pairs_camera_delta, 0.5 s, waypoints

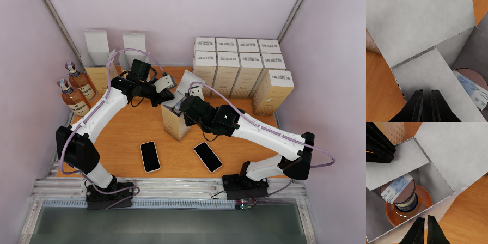R 32 -53 791, -27 -32 91, 94 -29 17, 3. L -51 -107 841, 73 10 68, 32 83 -46, 7. Camera 945, 2 -49 -87

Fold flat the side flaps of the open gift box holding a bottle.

R: position x=-30 y=-23 z=+15 rotation rx=+1.7 ry=-0.9 rz=+1.2 grip=-1 | L: position x=+3 y=+12 z=+7 rotation rx=+0.3 ry=+0.0 rz=-0.6 grip=-1
